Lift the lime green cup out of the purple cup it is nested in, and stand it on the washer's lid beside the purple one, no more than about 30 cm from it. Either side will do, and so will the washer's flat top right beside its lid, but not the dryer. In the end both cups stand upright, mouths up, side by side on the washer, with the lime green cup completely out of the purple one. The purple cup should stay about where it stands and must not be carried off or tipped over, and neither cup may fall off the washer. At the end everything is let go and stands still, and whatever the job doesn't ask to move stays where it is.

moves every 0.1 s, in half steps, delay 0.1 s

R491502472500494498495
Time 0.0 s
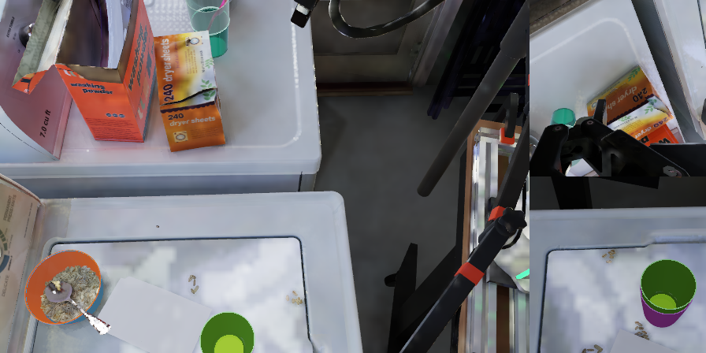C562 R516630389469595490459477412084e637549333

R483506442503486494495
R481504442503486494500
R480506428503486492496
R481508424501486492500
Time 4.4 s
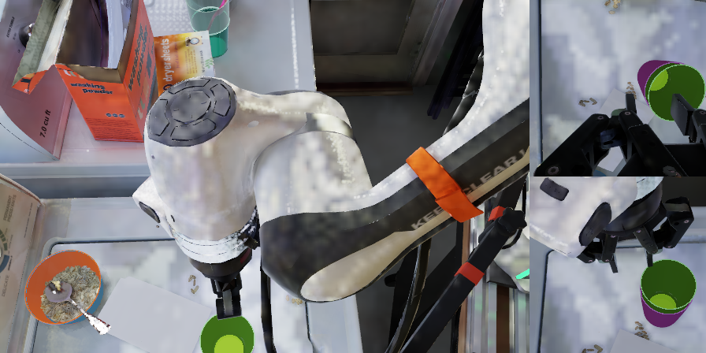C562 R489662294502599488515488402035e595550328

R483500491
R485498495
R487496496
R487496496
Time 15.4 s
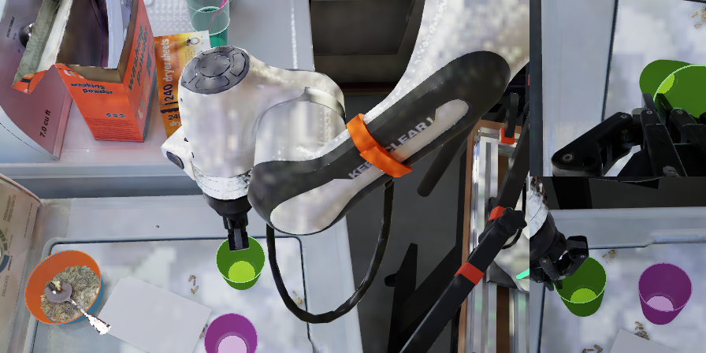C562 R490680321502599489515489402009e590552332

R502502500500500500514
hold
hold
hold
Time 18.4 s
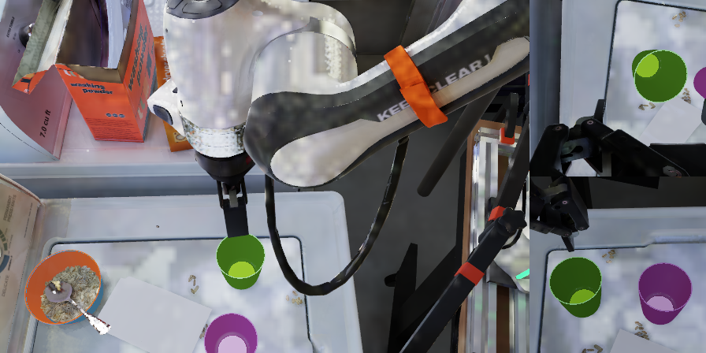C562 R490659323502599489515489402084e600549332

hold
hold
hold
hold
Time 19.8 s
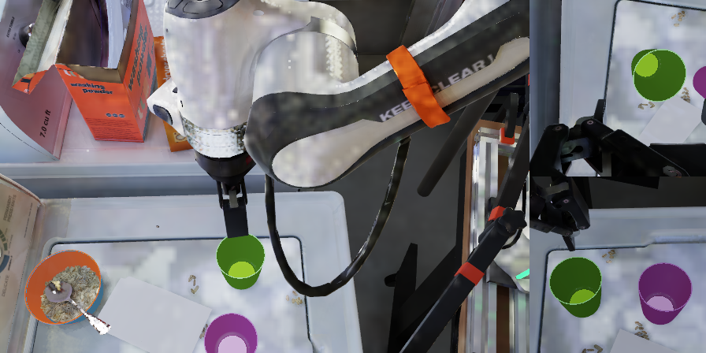C562 R490659323501599489515489402084e600549332

done
